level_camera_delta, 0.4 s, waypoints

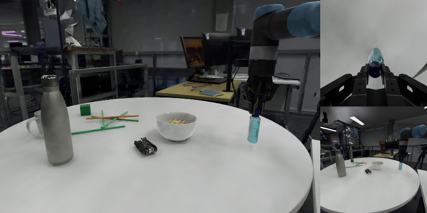R 315 168 618, 0 100 0, 97 0 24, 21. Camera 304, 0 25 97, 100 0 0

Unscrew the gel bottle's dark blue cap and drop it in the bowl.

R350509481500500500479
